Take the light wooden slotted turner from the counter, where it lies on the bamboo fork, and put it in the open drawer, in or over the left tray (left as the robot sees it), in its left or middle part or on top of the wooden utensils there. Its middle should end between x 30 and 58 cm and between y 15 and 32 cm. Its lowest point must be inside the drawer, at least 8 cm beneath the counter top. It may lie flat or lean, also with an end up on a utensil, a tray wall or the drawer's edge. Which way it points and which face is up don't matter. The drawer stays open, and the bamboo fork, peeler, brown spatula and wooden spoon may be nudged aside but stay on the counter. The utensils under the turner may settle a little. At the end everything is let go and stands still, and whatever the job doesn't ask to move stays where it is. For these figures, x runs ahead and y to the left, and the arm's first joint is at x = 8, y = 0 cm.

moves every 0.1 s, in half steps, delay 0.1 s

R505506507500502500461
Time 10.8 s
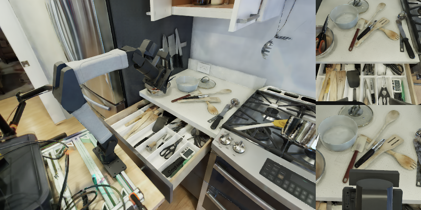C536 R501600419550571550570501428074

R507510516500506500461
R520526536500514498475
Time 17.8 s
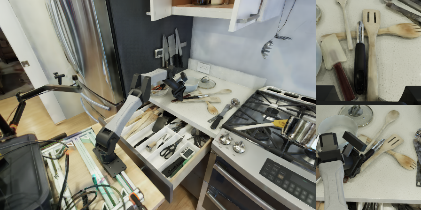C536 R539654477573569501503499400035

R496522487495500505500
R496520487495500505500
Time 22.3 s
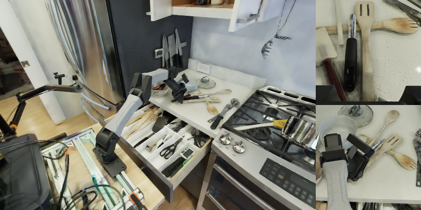C536 R538655473569573498503495400035

R506482509505500495500
R506486509
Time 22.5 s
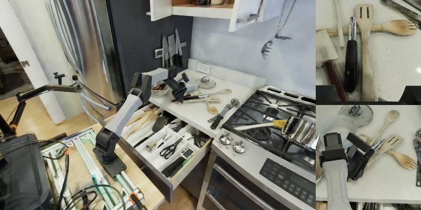C536 R538654473569572499502496400035

R505492507
R505498507
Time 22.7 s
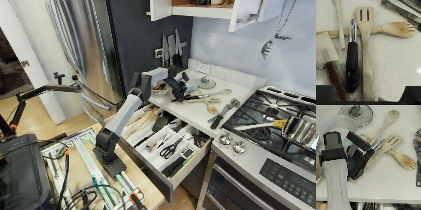C536 R538653473569572499502496400035

R503498507
R503498507
R505498507
R503500505
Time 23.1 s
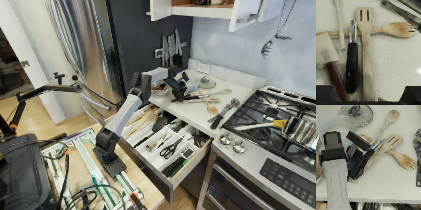C536 R539653473570572499502496400035

R503500505
hold
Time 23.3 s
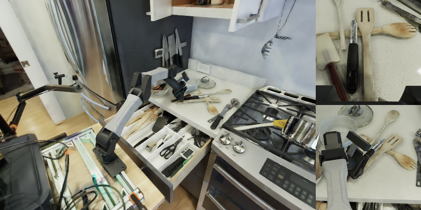C536 R539652474570571500502497400035

hold
hold
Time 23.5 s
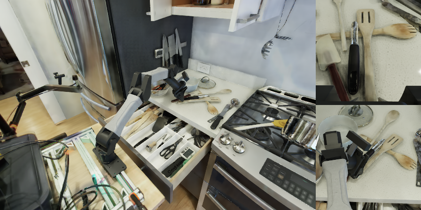C536 R539652474570571500502498400035

hold
R498504498
R498504498
hold
R498504498
R498504498
hold
R498502500
R497506493498500502508
R498510487498500502508
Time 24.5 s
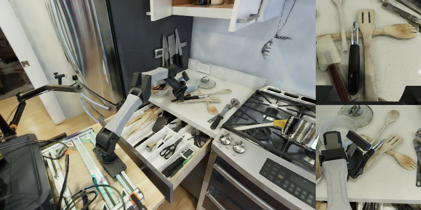C536 R539652474570571500502498400038

R500516488
R501514496
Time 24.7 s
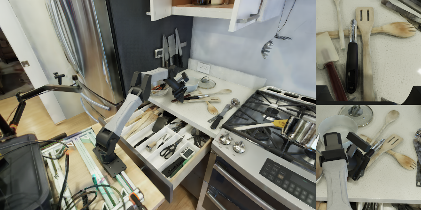C536 R538654472569572498503495400044

R505508505
R505510505
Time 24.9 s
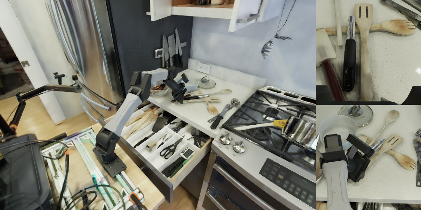C536 R538655472569572498503495400043

R505510505
R505510505
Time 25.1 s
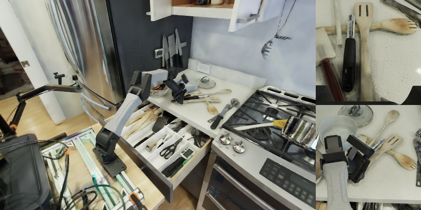C536 R538657472569572499503495400043

R505506505
R505502505
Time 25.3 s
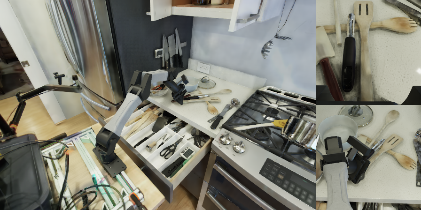C536 R538657472570572499503496400043

R504502503
R504502503
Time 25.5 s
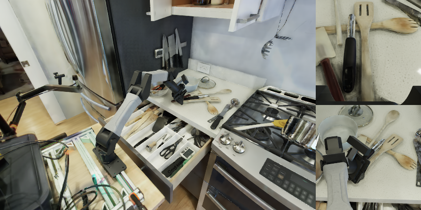C536 R538657472570571499503496400043

hold
hold
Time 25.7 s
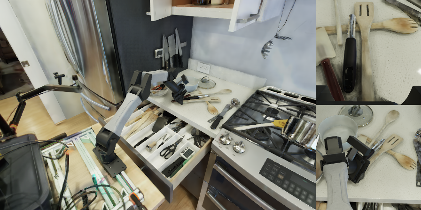C536 R538657472570571499503496400043

hold
hold
R502502500500500500460
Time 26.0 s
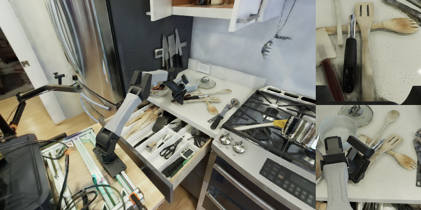C536 R538657472570571500503497400043

R502502500500500500460
R502502500500500500472
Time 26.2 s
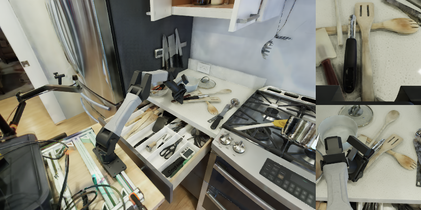C536 R538657472570571500503497400021

R500502500500500500479
R500502500500500500480
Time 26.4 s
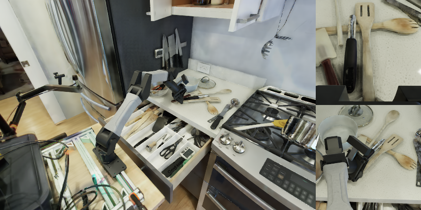C536 R538657472570571500503497400021

R500502500500500500480
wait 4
R500496498
R499490496
R492474490500500498490
R486456485501500496490
R470434474501500492490
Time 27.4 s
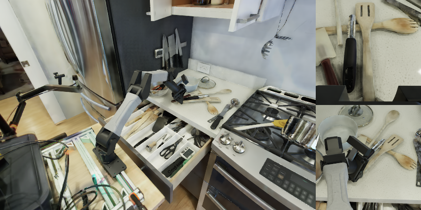C536 R538657471570571499503496400021

R460414474503500486490
R433412465505492487490
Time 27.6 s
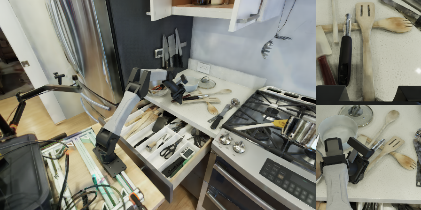C536 R534653466569572498503494400021

R413418466506484489490
R385436460508474491490
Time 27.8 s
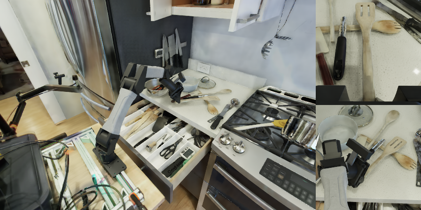C536 R528647461571571500505494400021

R375450463507470493490
R371466462507468495490
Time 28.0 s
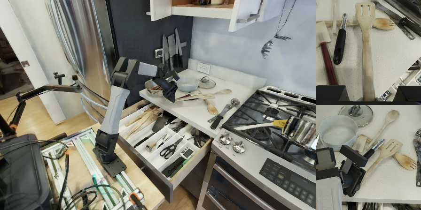C536 R517643455571570504513493401021

R368474467509468498490
R365484469508466499490
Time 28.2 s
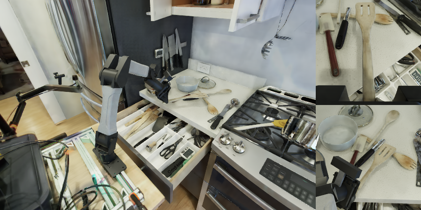C536 R506641450571570510521494402021

R361492468508466501490
R360504468506468501490
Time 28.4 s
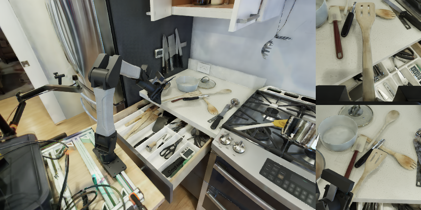C536 R497640447570570516527494404021

R358512466506468503490
R356522465504470503490
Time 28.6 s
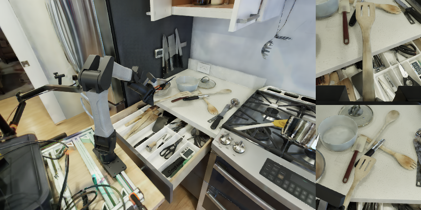C536 R483640443567570525540494408021

R358528464504472503490
R366530465506476503490
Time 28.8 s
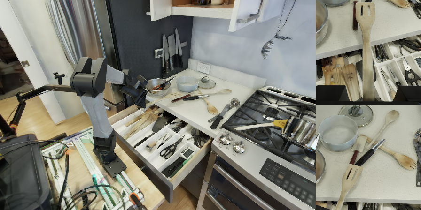C536 R470642439563571532550495413021

R374532464506480503490
R396528469506486501490
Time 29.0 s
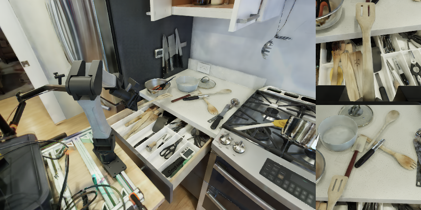C536 R459645436559572538558495418021

R410526471504490501490
R431522475502496500490
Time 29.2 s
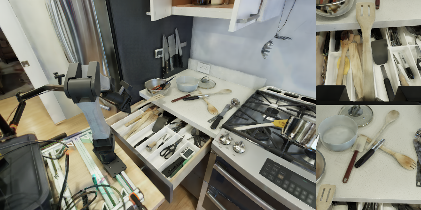C536 R450647434555572542563497422021

R446520476502498498490
R466516475
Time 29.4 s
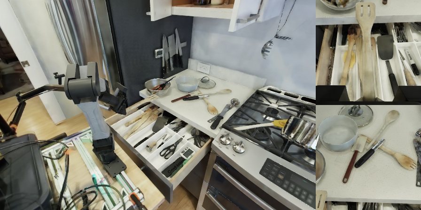C536 R444648434553571546565500424021

R480516474497504495490
R496512479495506495490
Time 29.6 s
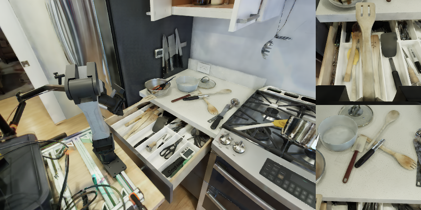C536 R441649433552571547566501425021

R506510479493506495490
R508510477493506495490
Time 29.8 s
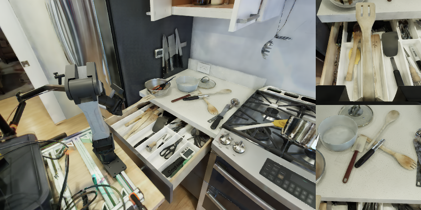C536 R440649433553571547566502425021

R508512477491504494490
R508512477491504494490
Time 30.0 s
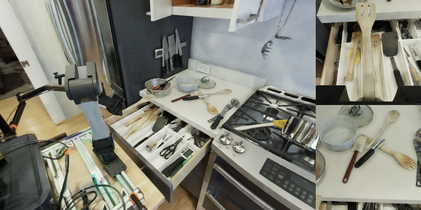C536 R440649433553571547565502424021

R508510477491504494490
R508510481491504494490
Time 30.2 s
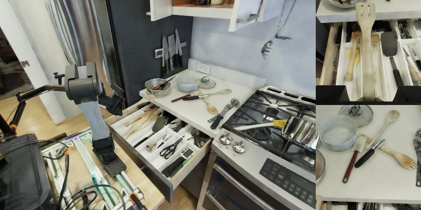C536 R441649432554571546565501424021

R505508485493502495490
R504506491
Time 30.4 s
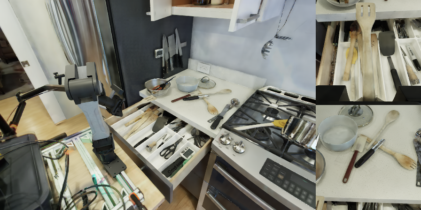C536 R441649431554571545564499423021

R501506496
R500506498
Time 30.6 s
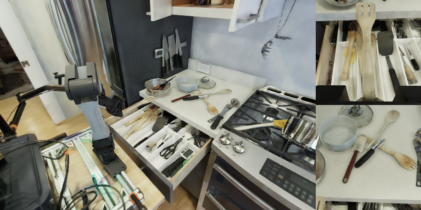C536 R442649431555571544564498423021

R500506500
R500506500
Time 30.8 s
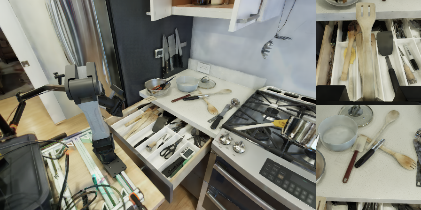C536 R442649431556571544564498423021

R498504502
hold
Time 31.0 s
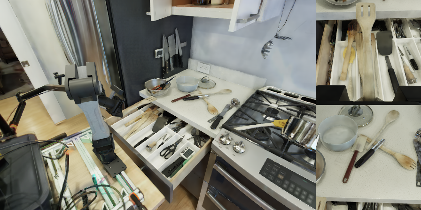C536 R442650430556571543564497423021

hold
hold
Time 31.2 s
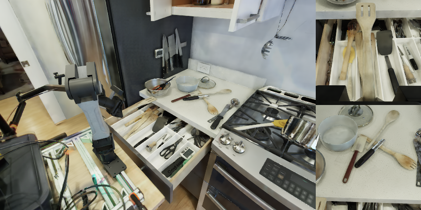C536 R442650430556571543564496423021

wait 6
R499506504
R499512504
R501532504
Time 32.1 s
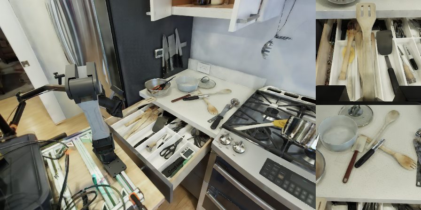C536 R442651430556571543564495423021

R501548506504502503490
R502572509504504503490
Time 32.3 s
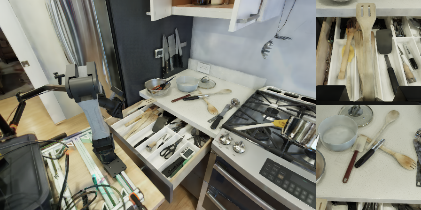C536 R442654429556571541564494423021

R501584516508506503490
R503588527511506504490
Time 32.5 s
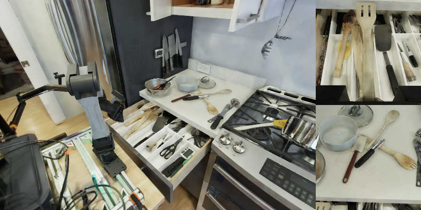C536 R442662428557572539564490423021

R504584535515506505490
R510572547520506504490
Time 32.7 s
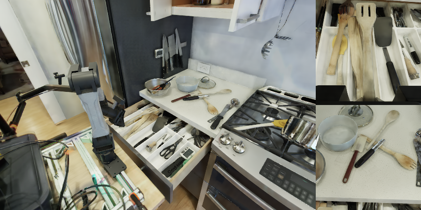C536 R443670427558573537563488423021

R516562556524506504490
R516552556524504502490
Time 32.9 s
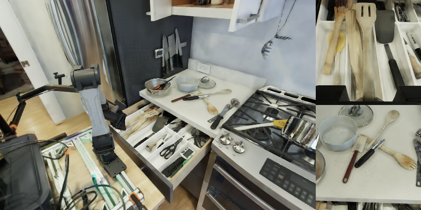C536 R444676428558573536562489422021

R517546552522502500490
R512538545521498498490
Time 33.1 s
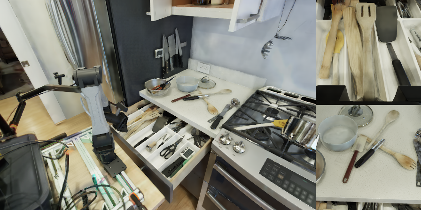C536 R445682430559572538561492421021

R509532538519498497490
R507526530514498499490
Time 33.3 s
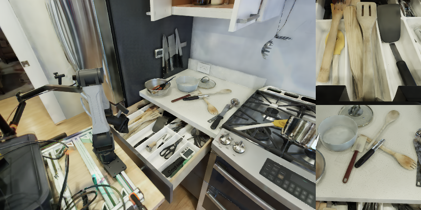C536 R446686432560569540561494421021

R504524523510498500490
R503516519508498501490
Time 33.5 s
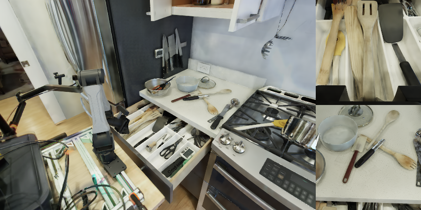C536 R446688433561568542560495420021

R501510514506498501490
R502506513
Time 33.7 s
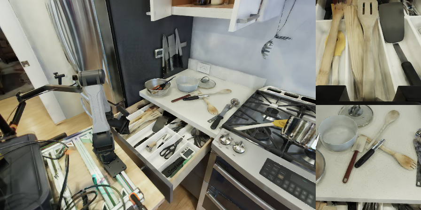C536 R446689434561567542560496420021

R500502510
R500502510
